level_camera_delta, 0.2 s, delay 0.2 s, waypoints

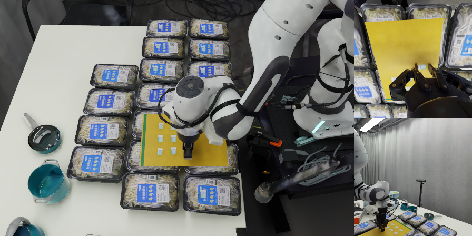R 38 950 486, 2 100 -1, -4 0 -100, 40. Camera 1036, 0 84 55, 100 0 0

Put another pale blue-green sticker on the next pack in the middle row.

R501499501501501502497
